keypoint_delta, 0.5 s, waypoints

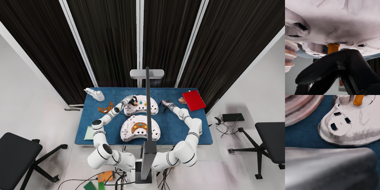R 208 1260 702, -61 77 -20, -23 7 97, 73, tips -19 82 132, -29 141 144, -35 81 101, -52 80 94, -58 82 63. L -33 1215 732, 82 57 -11, 10 5 99, 23, tips 8 93 120, 24 114 144, 29 81 93, 42 77 76, 60 72 74. Camera 1278, 2 83 56, 100 -2 0

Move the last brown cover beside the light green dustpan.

R500500500501500493498500507t500501499i500500500l500500500 L457465490465540524469539500t500500501i500502501m500500500
